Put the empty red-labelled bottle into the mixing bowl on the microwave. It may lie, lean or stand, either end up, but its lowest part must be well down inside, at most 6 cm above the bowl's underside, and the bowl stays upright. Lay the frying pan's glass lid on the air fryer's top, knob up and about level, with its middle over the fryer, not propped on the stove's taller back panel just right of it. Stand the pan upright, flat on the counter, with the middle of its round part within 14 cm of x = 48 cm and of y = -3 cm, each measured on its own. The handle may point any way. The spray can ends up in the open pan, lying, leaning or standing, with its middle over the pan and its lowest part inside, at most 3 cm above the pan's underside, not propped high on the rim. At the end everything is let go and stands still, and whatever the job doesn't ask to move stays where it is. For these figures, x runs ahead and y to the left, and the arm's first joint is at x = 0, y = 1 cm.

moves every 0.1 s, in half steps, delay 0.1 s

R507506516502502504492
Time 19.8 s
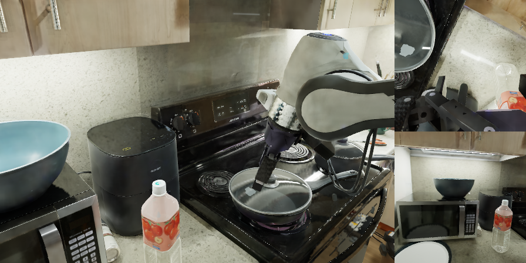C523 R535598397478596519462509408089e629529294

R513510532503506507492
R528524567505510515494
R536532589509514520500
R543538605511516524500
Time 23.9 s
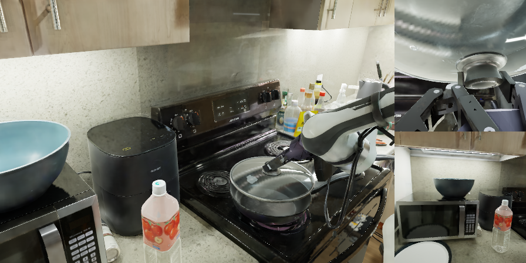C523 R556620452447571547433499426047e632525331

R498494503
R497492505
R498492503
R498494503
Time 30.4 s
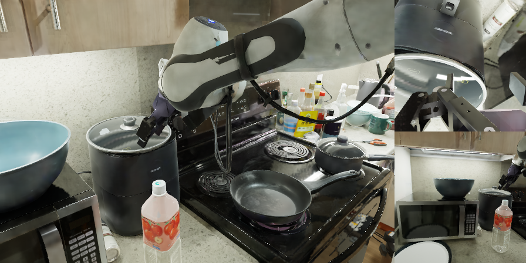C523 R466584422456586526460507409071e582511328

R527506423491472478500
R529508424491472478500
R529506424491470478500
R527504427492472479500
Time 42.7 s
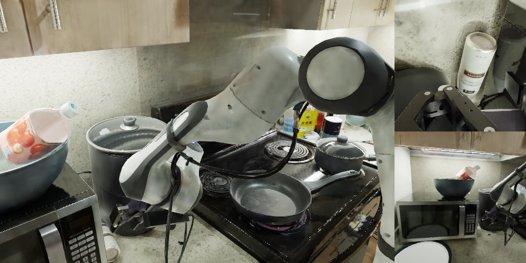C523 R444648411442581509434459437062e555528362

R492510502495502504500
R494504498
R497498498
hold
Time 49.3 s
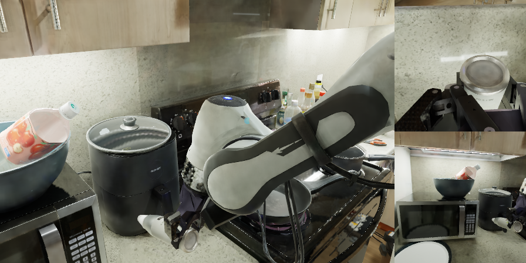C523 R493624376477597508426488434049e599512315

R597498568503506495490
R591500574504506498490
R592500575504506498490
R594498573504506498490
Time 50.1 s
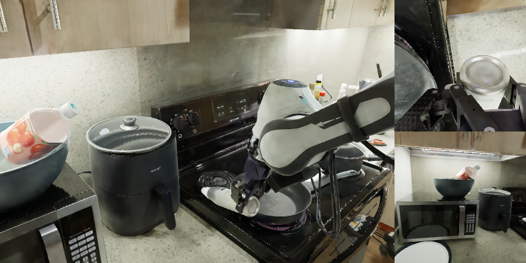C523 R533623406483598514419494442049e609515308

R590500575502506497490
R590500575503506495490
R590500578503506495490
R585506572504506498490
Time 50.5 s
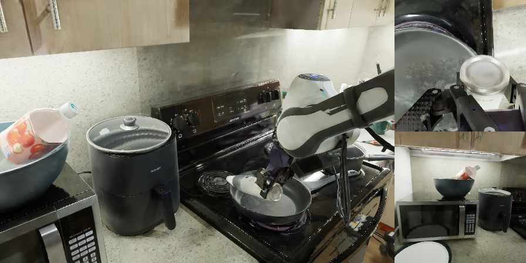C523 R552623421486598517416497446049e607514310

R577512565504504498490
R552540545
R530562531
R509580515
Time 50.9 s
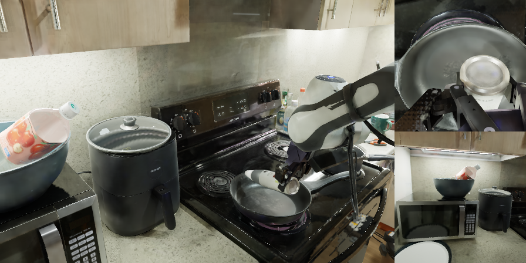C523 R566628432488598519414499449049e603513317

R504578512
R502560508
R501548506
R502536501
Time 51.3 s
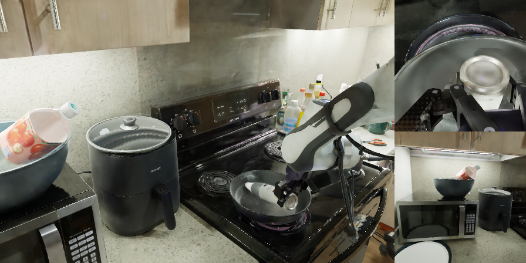C523 R567642434488597519414499449049e597512329

R500532500
R497522501
R497518501
R500514500
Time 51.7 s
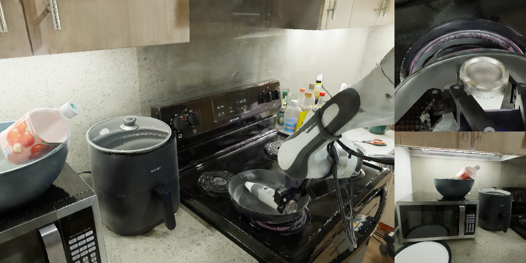C523 R568648433488597519414499449049e593512333

R500512500
R500508500500502500515
R500504500500502500515
R500504500500500500515
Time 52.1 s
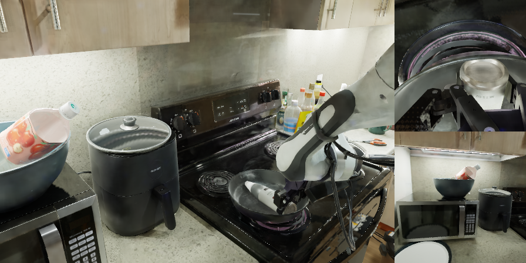C523 R568649433488597519414499449053e592512334

R500502500501500498509
hold
hold
hold
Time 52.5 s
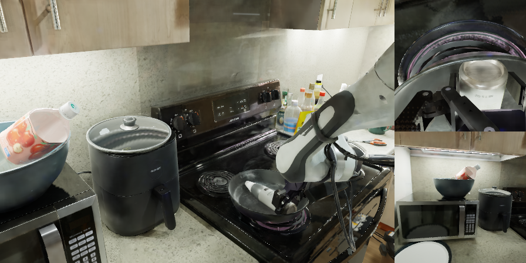C523 R567649433488597519414500449064e592512335

hold
hold
R500482500
R502462501
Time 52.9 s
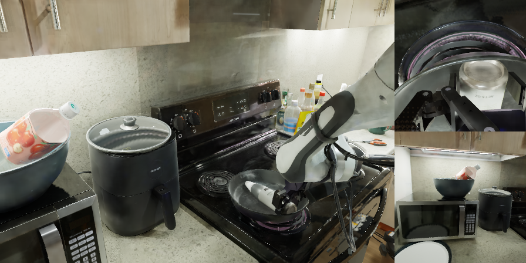C523 R568649434489597520414500449064e593512333

R501428498
R503408495
R508422510493496500482
R515446526490494501482
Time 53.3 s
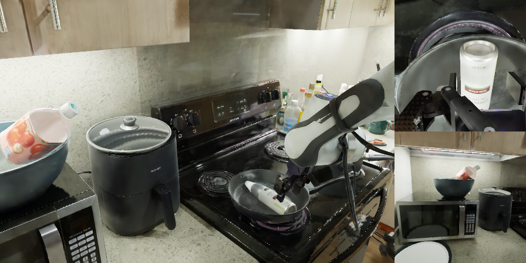C523 R568635434488597519414500449063e599512326

R525482561483492504485
R528498579480488506495
R537508599475486506500
R536508605475484506500
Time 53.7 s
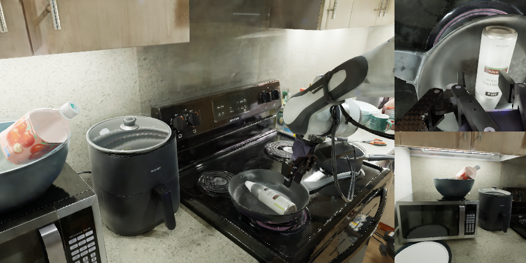C523 R574631446485599507418492444046e593513335

R532506600475484506500
R535504595476486508500
R530498573481490507500
R520496558487492506500
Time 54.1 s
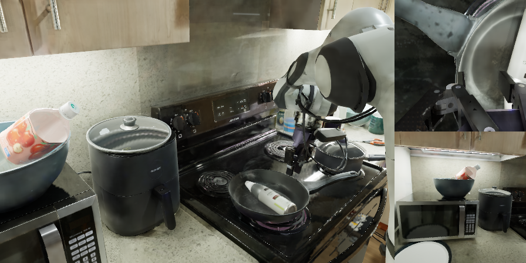C523 R582634465482598489424479438046e572523361

R508494533492494505500
R502496523493496503500
R503498511
R500496504
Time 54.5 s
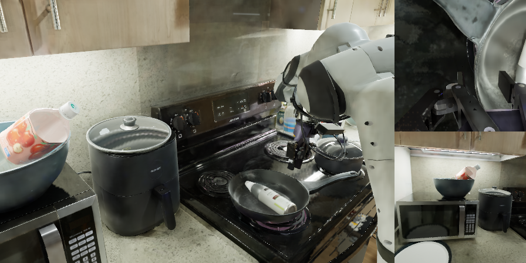C523 R585634472481597483427474437046e571530372

R496494500
R498494499
R498496499
hold
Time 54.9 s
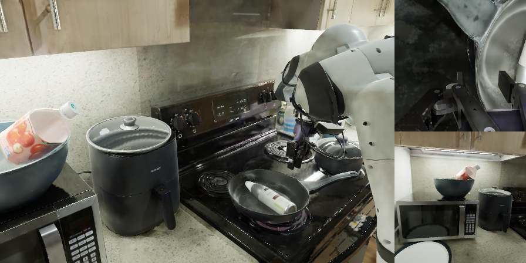C523 R584633472481597482427474437046e570531373

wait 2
R490522501
R480546502
R479564499
R485560498
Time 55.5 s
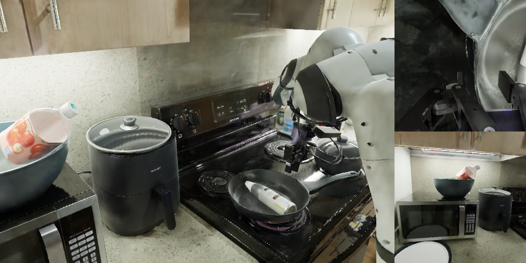C523 R582639472481596482427473437046e569532374

R492540495
R495532497
R497524498
R497518501
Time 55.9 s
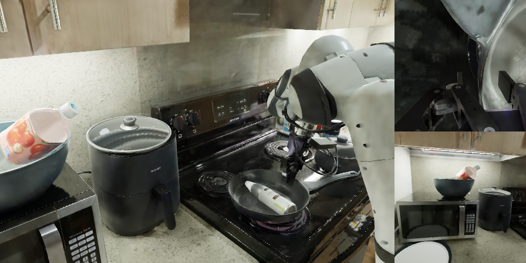C523 R580647471481596482427474437046e568534375

R499508502
R499506502
R499506502502500501460
R499506502502500501460
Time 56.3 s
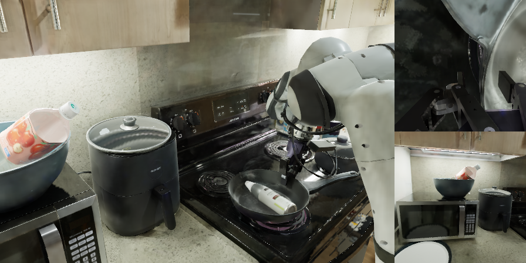C523 R580649471481596482427474437045e567534376

R502504501502500501460
R502502501500500500467
R499502502500500500477
R499500502500500500487
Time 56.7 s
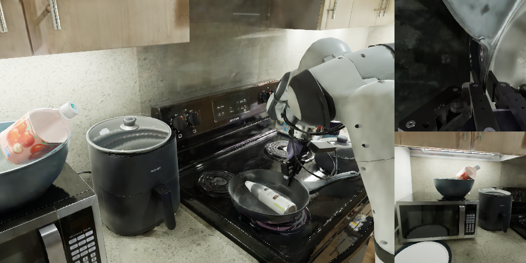C523 R580649471480596483427474437011e567534376

R499500502500500500494
R499500502501500498494
R499482502501500498494
R500462500
R500446500
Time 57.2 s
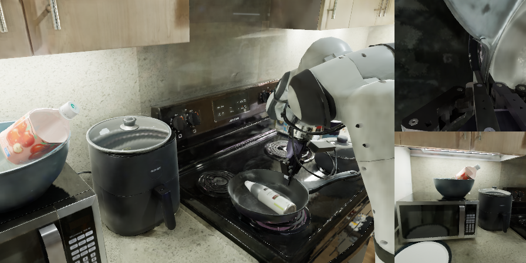C523 R579648471481597483427474437007e568534375

R501442498
R500462493
R500482496
R499496494
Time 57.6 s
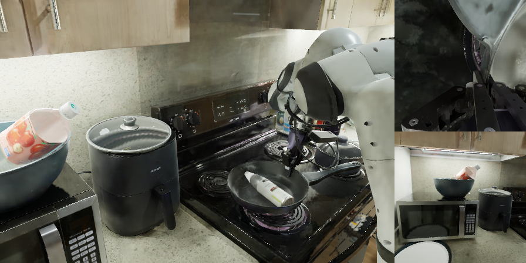C523 R580640471481597483427475437006e569531373

R499494497
R498490499
R499488497
R499492497
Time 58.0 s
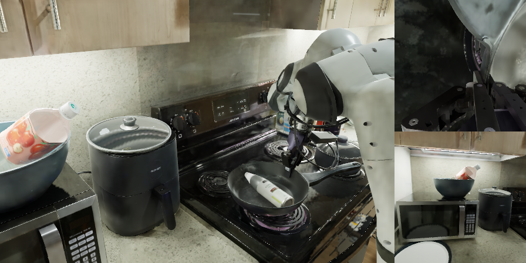C523 R580641471481597483427475437006e569531373

R499496497
hold
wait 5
R486500489
R473500476
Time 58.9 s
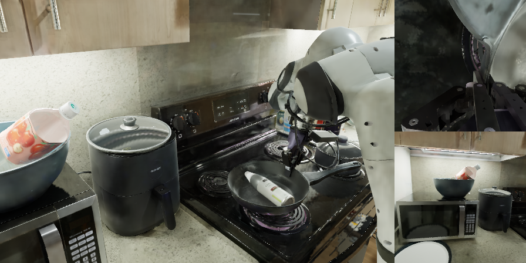C523 R579640471481597483427474437006e569530372

R446500450
R434500432
R424502422
R426502423
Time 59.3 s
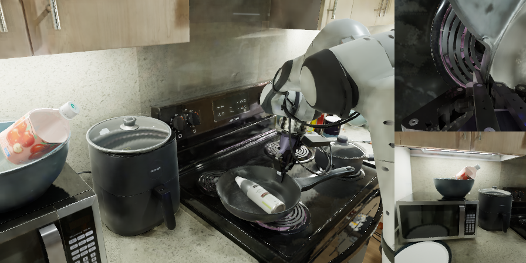C523 R568640460480596482427473437006e569525364

R428502426
R426500425
R424500426
R424500426
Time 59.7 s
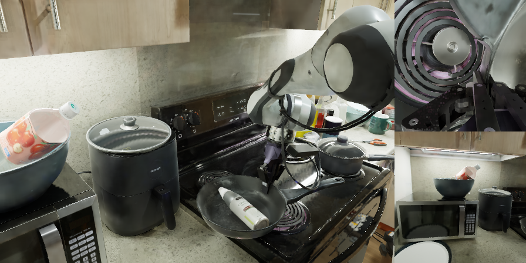C523 R552640444481596482427474437006e573518352

R424502426
R425500427
R424500426
R424500429
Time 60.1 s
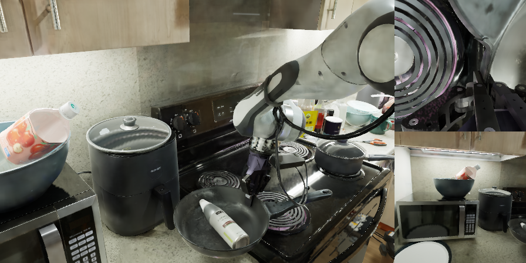C523 R536641429481596482427474437006e578514343

R423508430
R422516432
R431536445502502501495
R436552455
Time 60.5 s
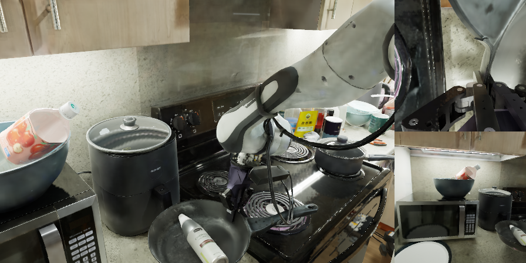C523 R521644414481597482427474437006e579513339

R452562475
R457562482
R468548491
R477538495
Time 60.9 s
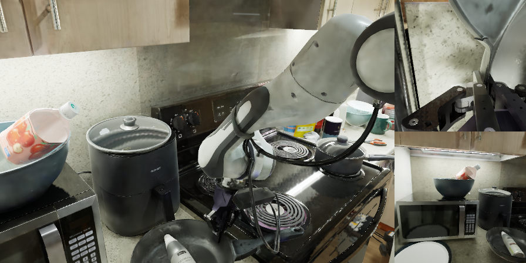C523 R512656407481597482426474437006e569515341

R488528500
R493526500
R496520502
R495516504
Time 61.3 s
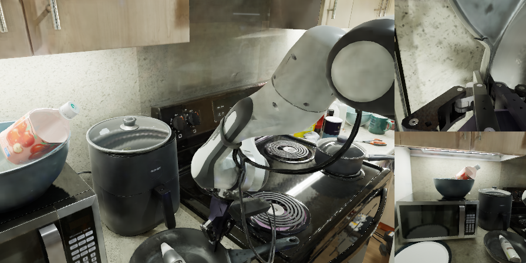C523 R510662406481597482427474437006e563517344

R498512503
R499512502
R501510503503500499530
R501508503503500499530
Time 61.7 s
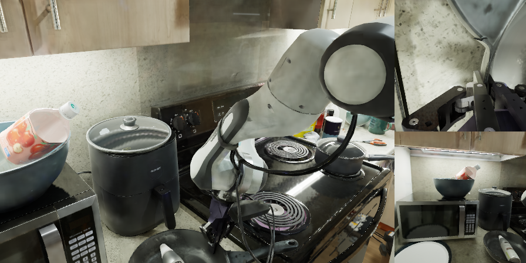C523 R509664406480596482427473438007e562518344

R501506503503500499529
R502506501503500499519
R503506502503500499510
R503506499
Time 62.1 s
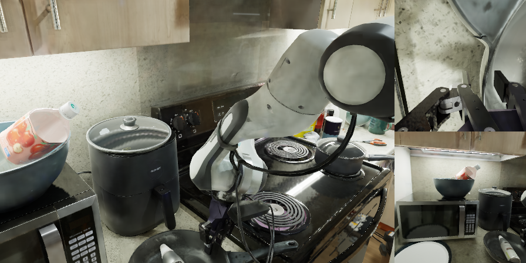C523 R509664407480596483427473437036e561518344

R502504501
hold
hold
hold
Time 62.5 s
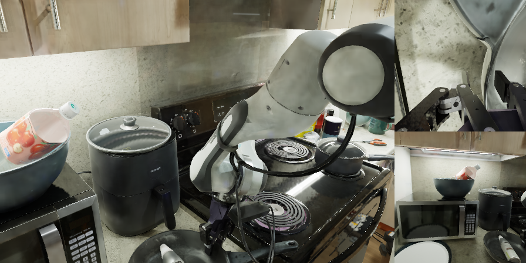C523 R509665407480597483427474437037e562518344

R503482502
R507466507
R515430510
R522410509
R529404499498500499540
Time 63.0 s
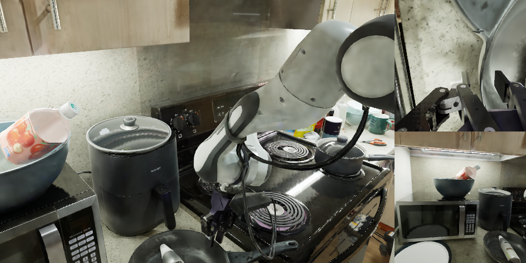C523 R511656409479597484427474437037e568516342

R531410489498500499540
R526436481499500497540
R520452479499500497540
R515472484499500497531
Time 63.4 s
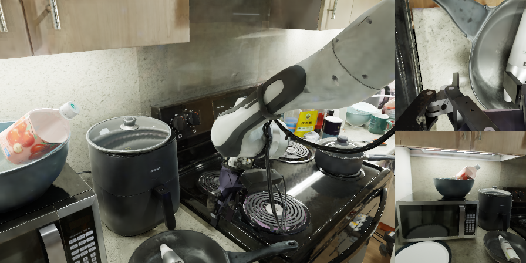C523 R515639407479596483427473437063e584512334

R512478489500500500522
R509488494500500500512
R505498496
hold
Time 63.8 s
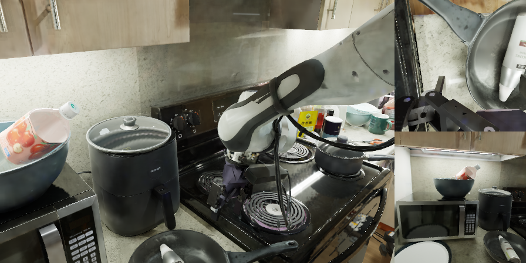C523 R517635405479596483427473437089e589512331

hold
hold
hold
hold
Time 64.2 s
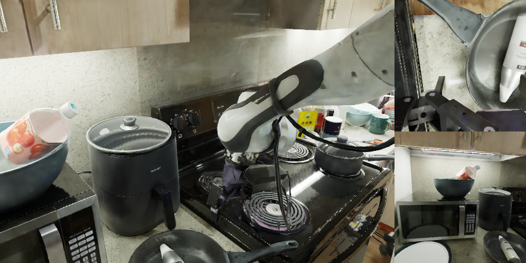C523 R517635405479596483427473437089e589512332

hold
hold
hold
hold
